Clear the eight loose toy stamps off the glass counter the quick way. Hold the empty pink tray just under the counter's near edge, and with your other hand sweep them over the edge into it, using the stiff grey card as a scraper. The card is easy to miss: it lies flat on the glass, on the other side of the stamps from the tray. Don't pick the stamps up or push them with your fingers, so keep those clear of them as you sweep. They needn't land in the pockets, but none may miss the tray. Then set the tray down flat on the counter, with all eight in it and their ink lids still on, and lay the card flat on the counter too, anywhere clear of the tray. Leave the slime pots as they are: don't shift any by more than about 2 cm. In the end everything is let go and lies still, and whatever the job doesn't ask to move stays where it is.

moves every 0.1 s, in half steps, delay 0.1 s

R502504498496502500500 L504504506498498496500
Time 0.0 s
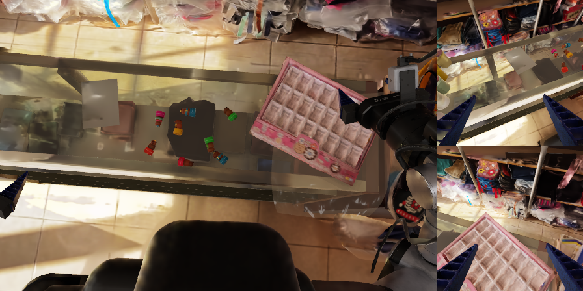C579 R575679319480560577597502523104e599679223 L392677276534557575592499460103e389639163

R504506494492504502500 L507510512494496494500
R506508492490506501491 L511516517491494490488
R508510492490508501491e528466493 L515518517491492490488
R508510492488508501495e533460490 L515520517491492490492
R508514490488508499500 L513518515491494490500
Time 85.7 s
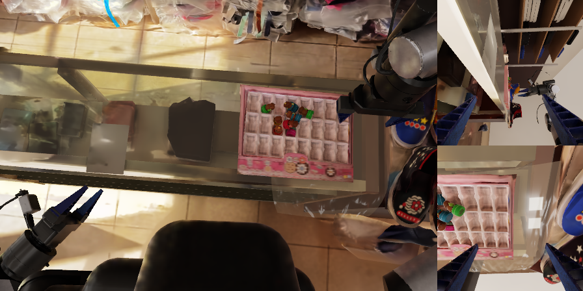C579 R581696302498600491600501492102e601623252 L427710266564500576500400500102e399670166

hold
hold
hold
hold
hold
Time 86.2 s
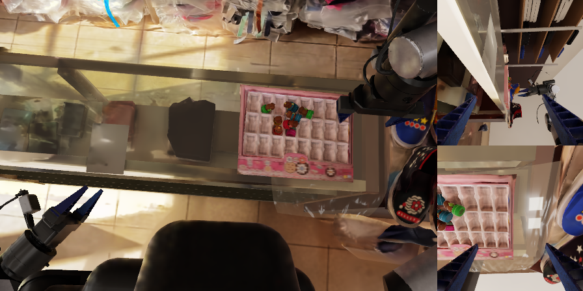C579 R581696302498600491600501492102e601623252 L427710266564500576500400500102e399670166

done
